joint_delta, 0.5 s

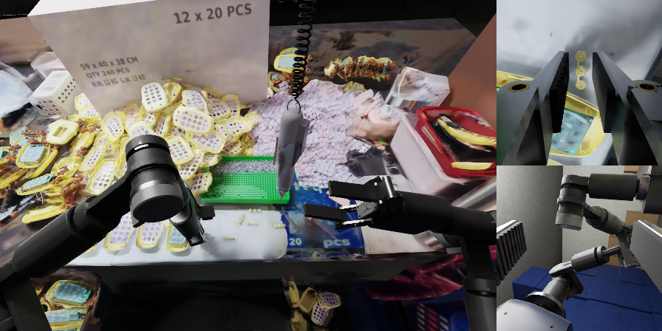R joints -83 83 100 -89 112 97 7, 421 -118 280, 1 97 25, 4 25 -97, 72. L joints -122 -98 147 -92 -25 114 6, 447 118 21, -1 0 -100, -95 -32 1, 18. Camera 262 -34 597, 57 5 -82, 4 -100 -4

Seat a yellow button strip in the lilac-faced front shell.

R501500498501497500501502 L503502501504500494505501
